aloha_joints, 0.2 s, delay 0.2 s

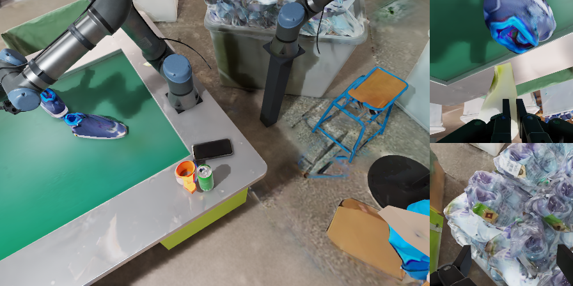R joints -72 -53 -112 -76 83 15, 372 -362 420, 49 2 -87, 1 -100 -1, 88. L joints 7 -110 -87 -104 49 -40, 242 844 235, 70 -30 -65, 48 87 12, 9. Camera -845 591 1106, 43 -22 -87, -52 -85 -4
[0.129, -1.917, -1.512, -1.819, 0.860, -0.697, 0.10, -1.260, -0.927, -1.958, -1.328, 1.441, 0.255, 1.00]

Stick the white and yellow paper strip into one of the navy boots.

[0.129, -1.917, -1.512, -1.820, 0.860, -0.697, 0.00, -1.260, -0.927, -1.958, -1.328, 1.441, 0.255, 1.00]
